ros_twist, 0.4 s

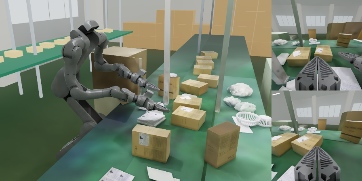R 624 -16 127, 90 27 -35, 29 -96 0, 0. L 494 179 203, 93 -4 -37, -4 -100 1, 0. Camera 986 -1665 893, -33 88 -34, 94 35 0

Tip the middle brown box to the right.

right_twist: {linear: {x: 0.061, y: 0.086, z: -0.013}, angular: {x: 0.00, y: -0.02, z: 0.04}}
right_gripper: {position: 0.001}
left_twist: {linear: {x: 0.094, y: 0.074, z: -0.058}, angular: {x: 0.01, y: -0.01, z: 0.44}}
left_gripper: {position: 0.000}
